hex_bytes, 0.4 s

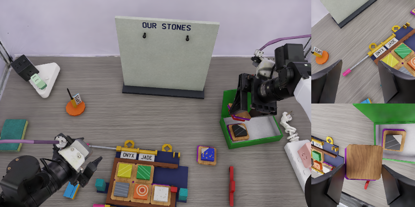R 253 702 426, -40 86 33, 92 39 8, 61. L -163 671 290, 59 25 77, 72 27 -64, 61. Camera 861, 0 84 54, 100 -1 0

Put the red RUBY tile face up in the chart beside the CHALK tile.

7465588129EB5E99C8C159B98D28D6714A859D54A8
